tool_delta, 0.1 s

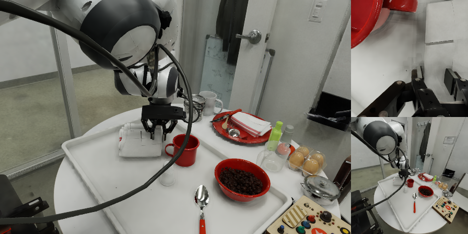R -35 527 756, -2 100 1, -100 -2 -4, 30. Camera 559, 3 50 87, 100 -6 0

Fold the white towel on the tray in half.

R501498507502502498499
